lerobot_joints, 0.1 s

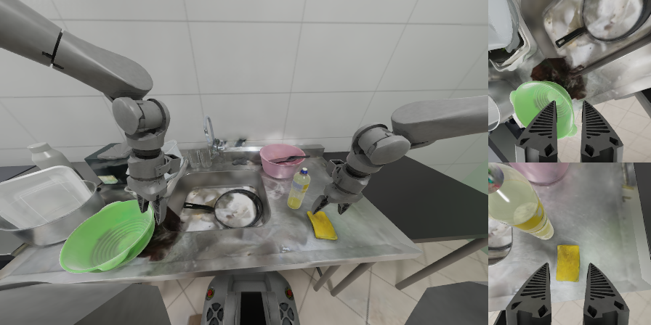R joints 85 -67 -172 -131 152 -30 -53, 241 -303 251, 17 -6 -98, -3 -100 5, 94. L joints -86 40 165 -125 -159 58 42, 178 338 321, -6 28 -96, -41 -88 -24, 65. Base. Camera -110 25 718, 84 0 -55, 0 -100 -1
{"right_j1.pos": 85.2, "right_j2.pos": -67.1, "right_j3.pos": -172.4, "right_j4.pos": -131.3, "right_j5.pos": 152.0, "right_j6.pos": -30.4, "right_j7.pos": -52.6, "right_grip.pos": 79, "left_j1.pos": -85.6, "left_j2.pos": 39.6, "left_j3.pos": 164.9, "left_j4.pos": -124.8, "left_j5.pos": -159.3, "left_j6.pos": 57.7, "left_j7.pos": 42.5, "left_grip.pos": 54, "forward.pos": 0.0, "left.pos": 0.0, "turn_left.pos": 0.0}

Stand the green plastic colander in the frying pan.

{"right_j1.pos": 85.2, "right_j2.pos": -67.1, "right_j3.pos": -172.4, "right_j4.pos": -131.3, "right_j5.pos": 152.0, "right_j6.pos": -30.4, "right_j7.pos": -52.6, "right_grip.pos": 79, "left_j1.pos": -84.2, "left_j2.pos": 35.5, "left_j3.pos": 165.6, "left_j4.pos": -125.2, "left_j5.pos": -164.0, "left_j6.pos": 56.3, "left_j7.pos": 44.5, "left_grip.pos": 50, "forward.pos": 0.0, "left.pos": 0.0, "turn_left.pos": 0.0}
